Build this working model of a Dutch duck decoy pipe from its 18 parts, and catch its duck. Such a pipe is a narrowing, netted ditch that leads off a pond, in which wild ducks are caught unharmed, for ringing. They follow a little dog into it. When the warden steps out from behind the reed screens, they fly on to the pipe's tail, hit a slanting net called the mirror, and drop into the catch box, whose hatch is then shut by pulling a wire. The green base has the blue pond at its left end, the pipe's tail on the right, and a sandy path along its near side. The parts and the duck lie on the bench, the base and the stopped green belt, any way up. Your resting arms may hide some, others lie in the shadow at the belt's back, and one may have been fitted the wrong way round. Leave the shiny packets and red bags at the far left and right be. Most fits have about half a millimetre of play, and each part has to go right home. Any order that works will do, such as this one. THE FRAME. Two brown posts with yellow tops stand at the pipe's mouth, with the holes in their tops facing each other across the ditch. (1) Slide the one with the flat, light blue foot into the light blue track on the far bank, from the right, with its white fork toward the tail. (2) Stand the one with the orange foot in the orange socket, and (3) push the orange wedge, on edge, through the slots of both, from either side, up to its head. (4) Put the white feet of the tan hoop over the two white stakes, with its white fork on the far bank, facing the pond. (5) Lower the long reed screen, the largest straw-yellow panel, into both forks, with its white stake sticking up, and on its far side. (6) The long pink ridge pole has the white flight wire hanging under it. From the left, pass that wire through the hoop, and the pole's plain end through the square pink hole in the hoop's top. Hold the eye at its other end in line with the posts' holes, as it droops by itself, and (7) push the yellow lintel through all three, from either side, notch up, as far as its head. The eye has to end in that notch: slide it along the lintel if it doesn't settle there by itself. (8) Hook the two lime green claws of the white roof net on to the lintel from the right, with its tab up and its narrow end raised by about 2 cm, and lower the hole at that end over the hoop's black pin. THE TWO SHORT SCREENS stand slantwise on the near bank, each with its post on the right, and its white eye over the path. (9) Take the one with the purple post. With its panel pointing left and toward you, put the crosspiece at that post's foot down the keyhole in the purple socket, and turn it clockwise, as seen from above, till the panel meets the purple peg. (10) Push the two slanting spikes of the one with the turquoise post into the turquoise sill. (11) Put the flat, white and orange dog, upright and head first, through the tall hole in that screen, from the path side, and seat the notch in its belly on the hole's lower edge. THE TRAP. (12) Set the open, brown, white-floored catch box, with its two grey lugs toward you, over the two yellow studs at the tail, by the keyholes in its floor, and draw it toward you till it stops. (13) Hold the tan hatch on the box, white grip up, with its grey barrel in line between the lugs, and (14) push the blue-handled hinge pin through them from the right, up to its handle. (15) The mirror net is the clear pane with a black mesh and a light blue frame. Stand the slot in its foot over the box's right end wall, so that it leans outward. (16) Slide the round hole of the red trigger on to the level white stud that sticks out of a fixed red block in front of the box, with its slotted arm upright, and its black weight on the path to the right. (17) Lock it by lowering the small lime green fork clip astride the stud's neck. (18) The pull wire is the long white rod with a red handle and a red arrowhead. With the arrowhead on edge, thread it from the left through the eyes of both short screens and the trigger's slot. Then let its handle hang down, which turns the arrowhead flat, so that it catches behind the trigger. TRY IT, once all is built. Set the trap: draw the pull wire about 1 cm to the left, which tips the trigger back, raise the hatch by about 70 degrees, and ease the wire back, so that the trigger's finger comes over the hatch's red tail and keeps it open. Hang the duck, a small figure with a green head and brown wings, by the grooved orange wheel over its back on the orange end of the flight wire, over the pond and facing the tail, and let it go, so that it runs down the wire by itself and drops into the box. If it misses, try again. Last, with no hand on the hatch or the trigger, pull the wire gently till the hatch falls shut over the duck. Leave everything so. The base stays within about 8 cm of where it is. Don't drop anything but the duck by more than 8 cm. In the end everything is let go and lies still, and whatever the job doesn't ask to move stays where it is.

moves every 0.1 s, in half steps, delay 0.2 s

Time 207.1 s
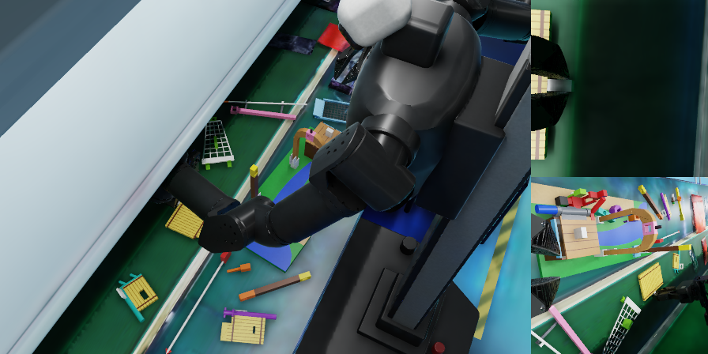C556 R543773515442558442429500571022e645710502 L427818441480598509542500591013e485732378

hold
L502484498505500512490
L504468498512500525490
L513462493518502528490
L515460487517502530490
L520456476514500527490
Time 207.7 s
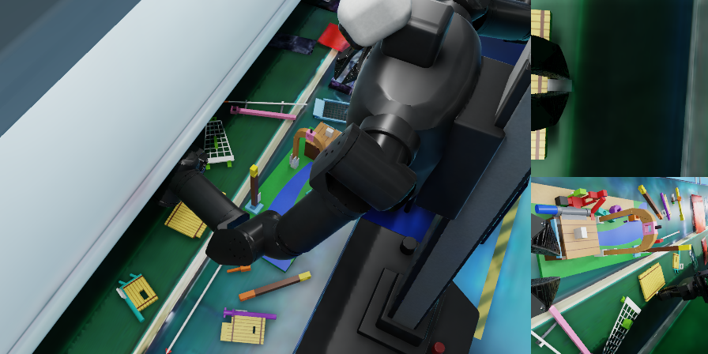C556 R543773515442558442429500571022e645710502 L427814441469594514542500591013e491737370

L531456471512500523490
L529456462512500523490
L530458460510500521490
L520476476505502510490
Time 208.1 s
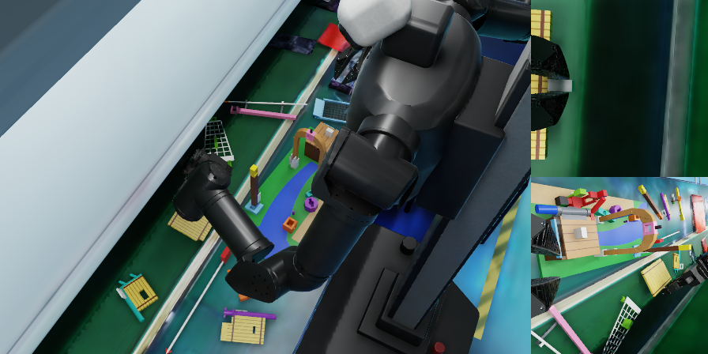C556 R543773515442558442429500571022e645710502 L431806436452585523542499591013e502742354

L509492493
L498496498
hold
hold
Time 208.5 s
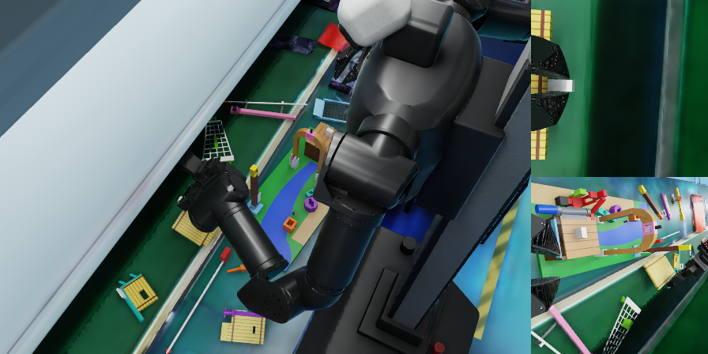C556 R543773515442558442429500571022e645710503 L434802432447581526543499590013e508742345

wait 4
R482502500491496493500 L515474507503504510490
R464502501481492486500 L529448513506510521490
R458500500483490488500 L539448515508512521490
R459504492481490488500 L539448513508514519490
R457508486479488484500 L539442515508514521490
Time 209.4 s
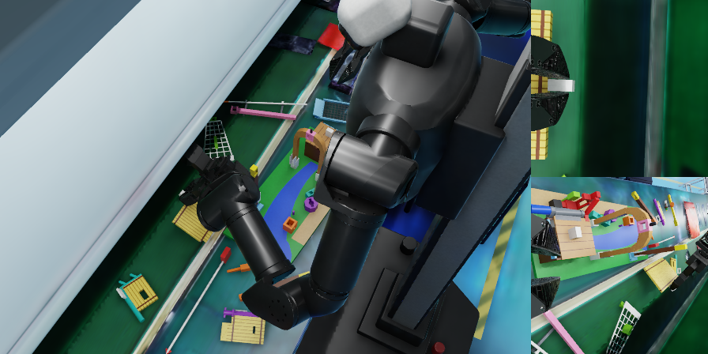C556 R539773515447556436427510568022e640710510 L437795433441574531546500589013e511741341

R459508486481488486500 L533446515508512521490
R456510480483486486500 L536448519508512521490
R450516472481484484500 L536444521508512521490e523492472
R452512474483486486500 L534450523508512519490e520492478
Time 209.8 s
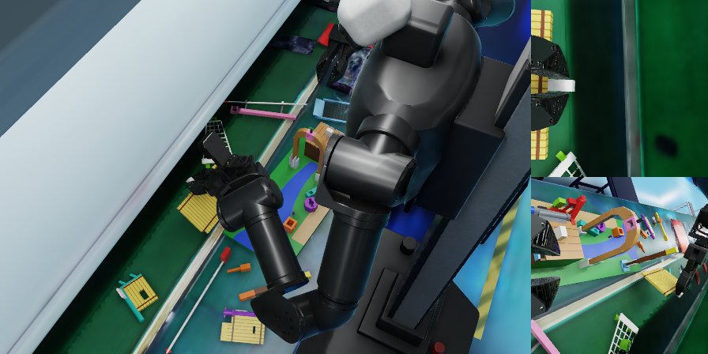C556 R531775513459551425424526560022e628712521 L443783436433562540553503585013e515739333

R451516468485486489500 L532452523511512517490
R447522459485484487500 L532452525510512519490
R446522455487482487500 L532452525510512519490
R450526455493482487500 L534458525511512517490
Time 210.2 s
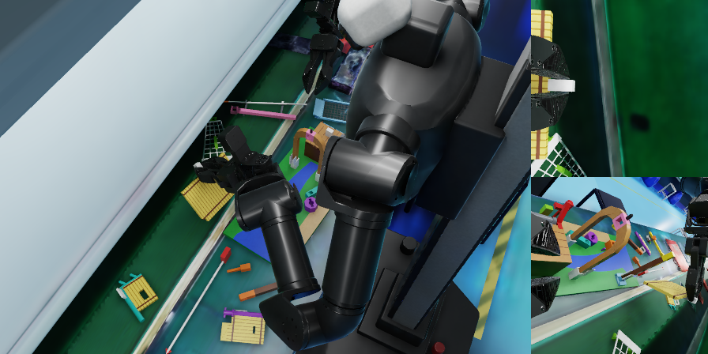C556 R523779506472545415422541548022e613718526 L448772441428549550559506580013e518737328

R454532454497482488500 L532458527511510517490
R456534450497480488500 L532460527511510517490
R467522465497486492500e436506502 L524474520507508511490
R462524473507486491500e433496508 L526476522507508513490
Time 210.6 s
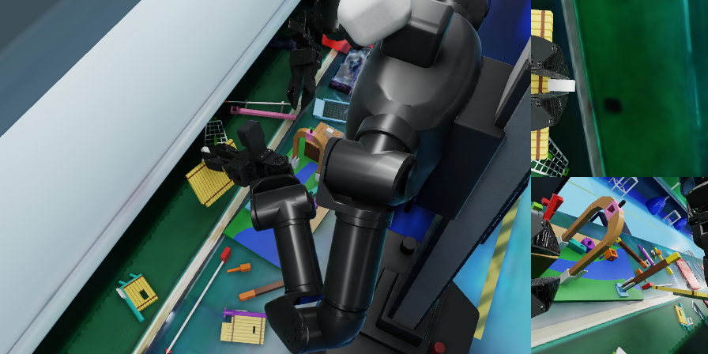C556 R514785497488543411422551535022e596726525 L453762446426535558564508576013e519735325

R456536476515482487500 L531462531512510519490
R449532467515482491500 L537468533513510517490e518506502
R470516481508490495500 L545478536515510517490e525512508
R490504497e481486510 L553478541518510520490
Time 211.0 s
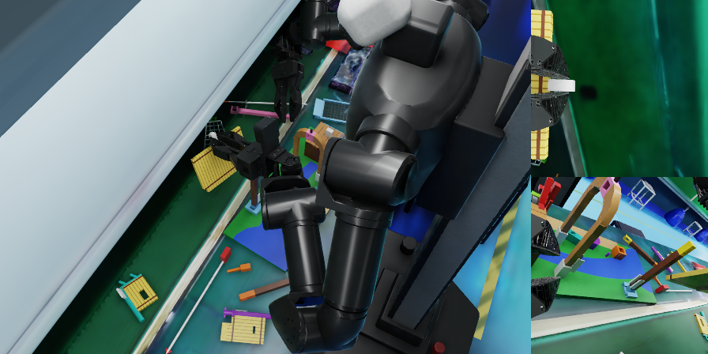C556 R506791491501548412422555529022e582727525 L458754451427521565568511573013e520735324

Re495482516 L545490532515508513490
R502502502 L552506529515506511490
L559510531519504514490
L563520532517504512490
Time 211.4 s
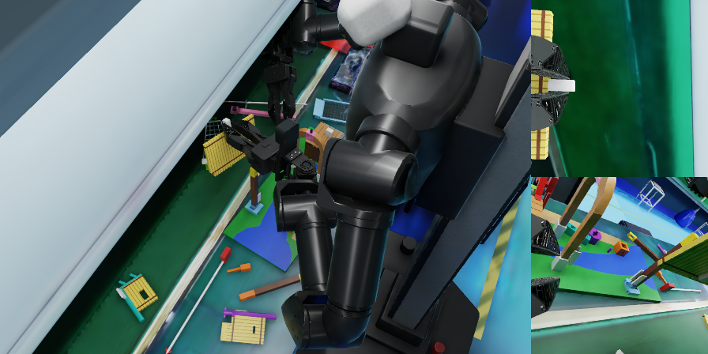C556 R503792490504550414422556529022e576725525 L467749458429504570570512570013e524738327

L561534519515500507490
Re497484514 L559544509518496506490
Re497482514 L560550505516496503490e551522541
R503502506 L542538506508498503490e538516529
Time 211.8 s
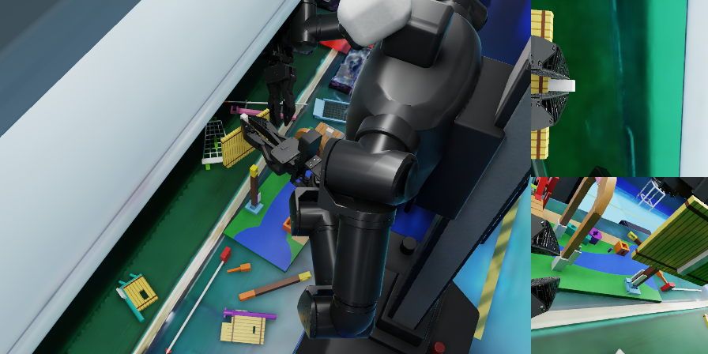C556 R503792489504550414422556529022e576725525 L478752462430488570570508571013e530742333

L528534496506496501490
L521528490508494501490
L523532492506494499490
L521526494504496498490
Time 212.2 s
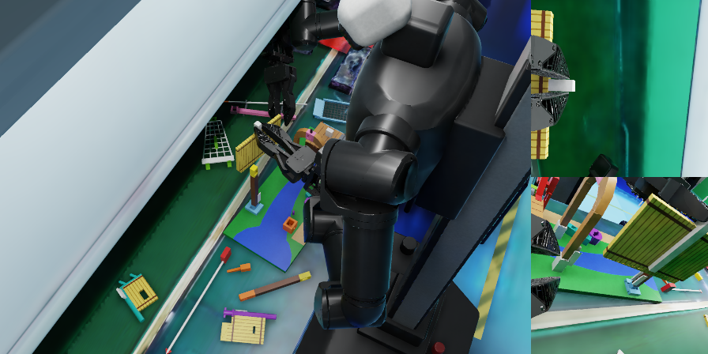C556 R504792490505551414422556528022e575723527 L486759462428481567567504574013e536745338

Re497486512 L518520496504498498490
Re495484512 L514516495
L512512497502498500490
L510510497
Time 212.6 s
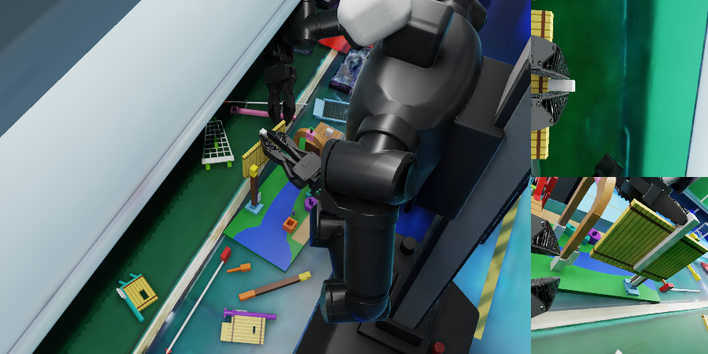C556 R503792490504550414422556529022e575722528 L489763460426479564565502576013e538746341

L510510499504498500490
L510508499
L510508499502498498490
L506504499
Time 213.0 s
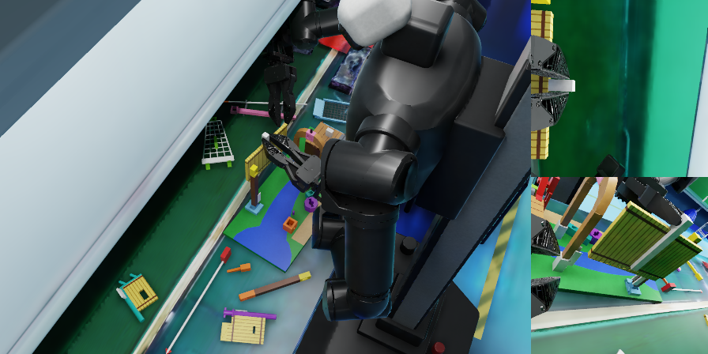C556 R504792490505551414422556529022e575722528 L490765459425478563564501577013e539746343

L506502501
Re497490506 L506500503
Re497490506 L506500503
L504500502
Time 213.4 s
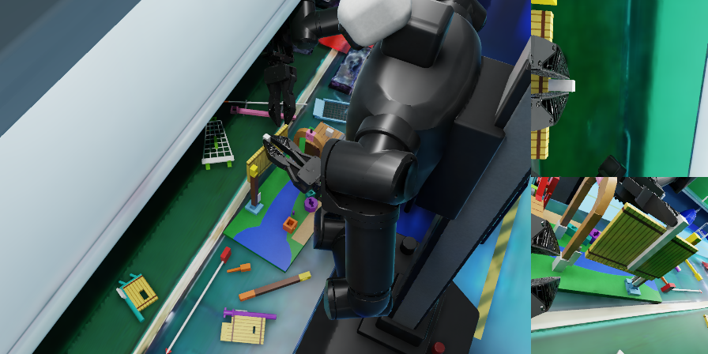C556 R503792490504550414422556529022e575721529 L491766459424478562563500577013e540747344

hold
hold
hold
L504504496
L507506495
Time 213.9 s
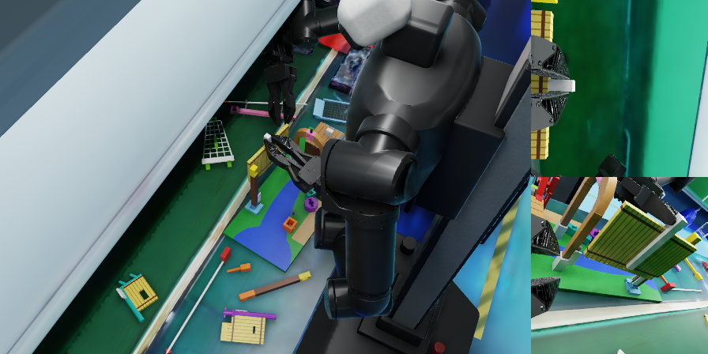C556 R504792490505551414422556529022e575720529 L491766459424478562563499577013e540747344

L507510495
L507508495
L507508493
L507508493
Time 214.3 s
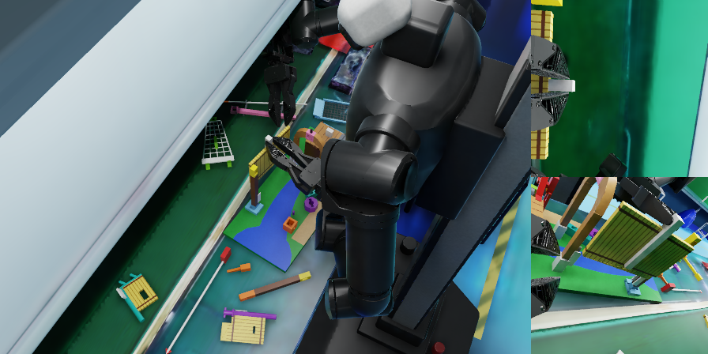C556 R504792490505550414422556529022e575720529 L492767458424478562563499577013e540747344

L504506496
hold
hold
hold
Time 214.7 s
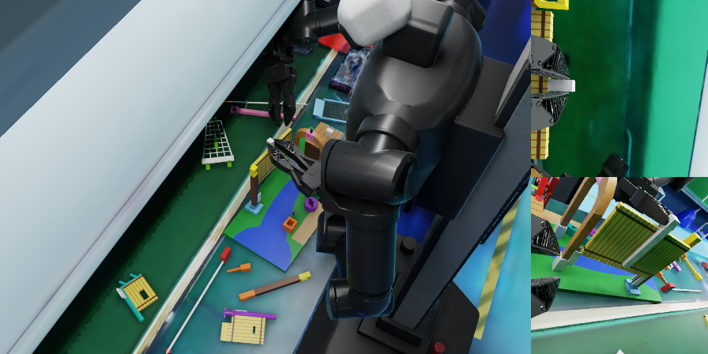C556 R504792490505550414422556529022e575720529 L493768457424478562563499577013e541747344

L502502498500500502490
L502502498
L507502495
L511500493
L515500489
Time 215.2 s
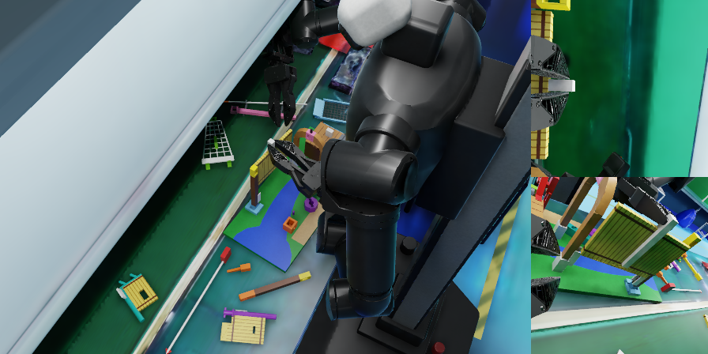C556 R504792490505550414422556529022e575720529 L493769457425478562563500577013e541747344

L515502489
L511502493
L504506496
L500510498
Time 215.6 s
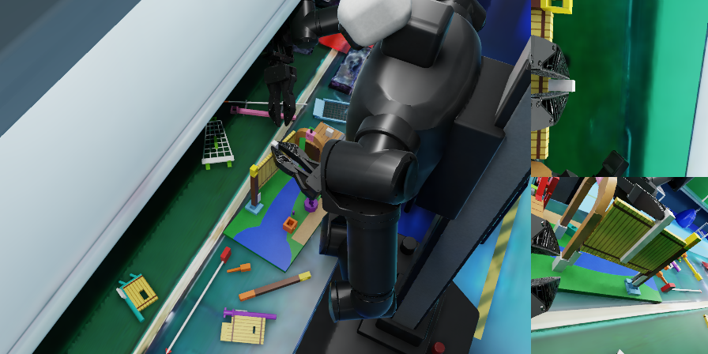C556 R504792490505550414422556529022e575720529 L496769455425478562563500577013e542746343

L500508500
L500508500
L500510500
L500510500
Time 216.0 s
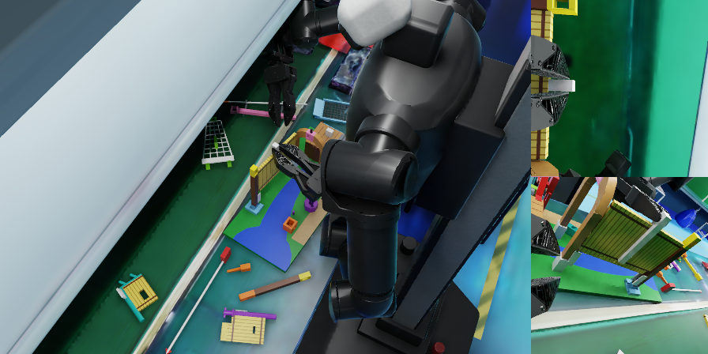C556 R504792490505550414422556529022e575720529 L496770455425478562563500577013e542746343

hold
hold
hold
hold
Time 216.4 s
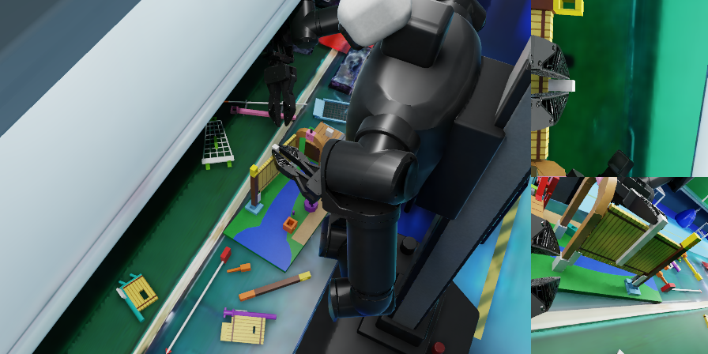C556 R504792490505550414422556529022e575720529 L496772455425478562563500577013e542747344

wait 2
L500508500
L500516500
L500514500
L500512500
L500512500
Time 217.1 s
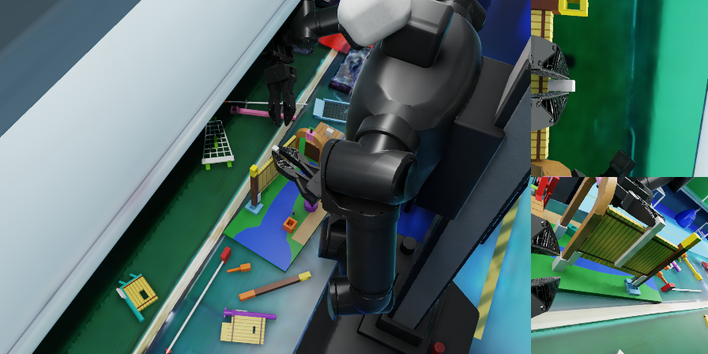C556 R504792490505550414422556529022e575720529 L496774455425477562563500577013e541747346

L500514502
L500508502
L500508500
L500510500
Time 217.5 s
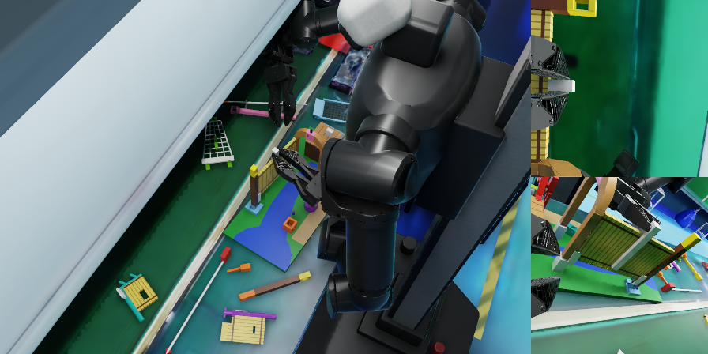C556 R504792490505550414422556529022e575720529 L496776455425477562563500577013e541748347

L500512500
L500510500e485504507
L500506500e488502505
hold
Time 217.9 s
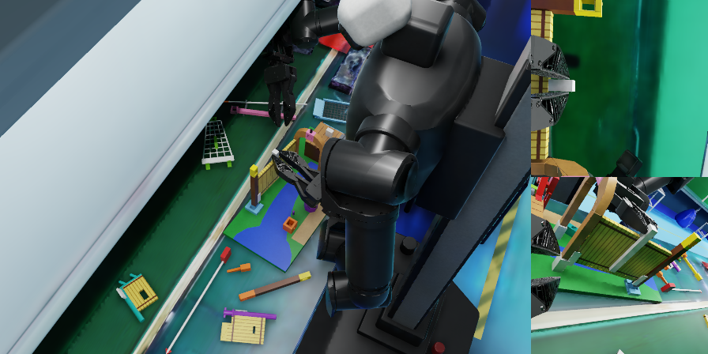C556 R504792490505550414422556529022e575720529 L496778455424477562563500577013e541748349

hold
hold
L500504500
L500504498
L500510498
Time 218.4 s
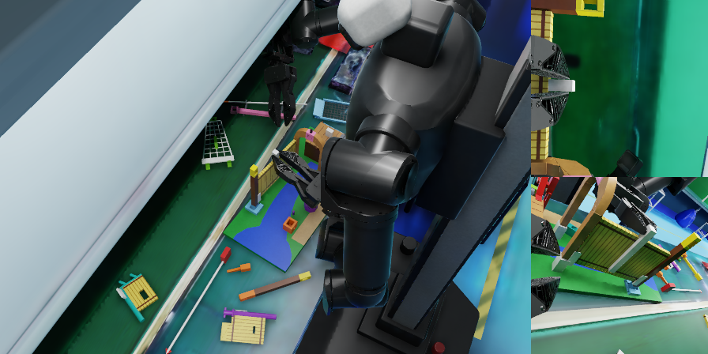C556 R504792490505550414422556529022e575720529 L496778455425477562563500577013e539748349

L500516500
L500520502
L500520502
L500512500
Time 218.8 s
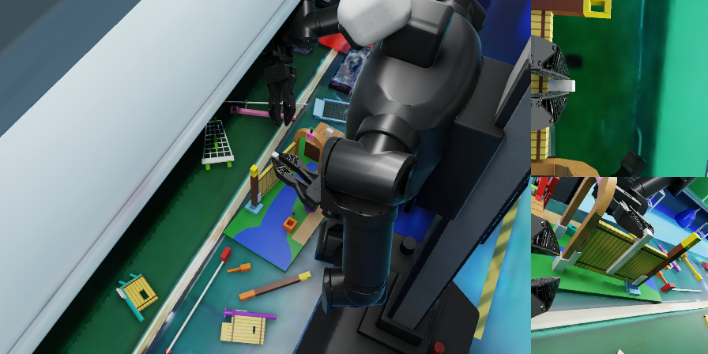C556 R504792490505550414422556529022e575720529 L496780454425478562563500577013e539749351

L500512500
L502512500
L500514502e485504515
L500512502e483504513
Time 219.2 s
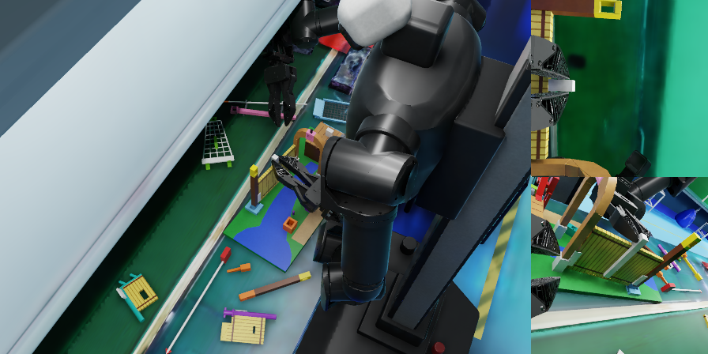C556 R504792490505550414422556529022e575720529 L496783454425477562563500577013e538749353

L502510502
L502512500
L500510502
L500508502
